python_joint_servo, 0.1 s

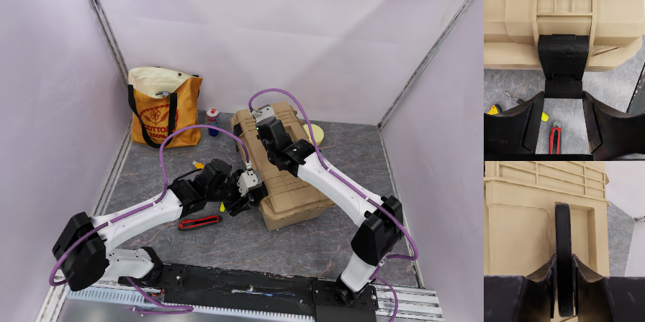R joints 43 102 94 -34 36 -5, 401 -63 246, 83 1 -56, 30 -85 44, 18. L joints -43 72 48 -13 18 15, 228 28 173, 34 -75 -57, -92 -40 -2, 51. Camera -144 30 953, 55 3 -84, 9 -100 3
right.servo_j([0.746, 1.780, 1.636, -0.600, 0.622, -0.086])
right.gripper.move(0.018)
left.servo_j([-0.752, 1.256, 0.840, -0.235, 0.320, 0.261])
left.gripper.move(0.051)

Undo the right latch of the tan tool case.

right.servo_j([0.746, 1.786, 1.644, -0.616, 0.619, -0.084])
right.gripper.move(0.003)
left.servo_j([-0.713, 1.189, 0.638, 0.046, 0.400, 0.210])
left.gripper.move(0.046)
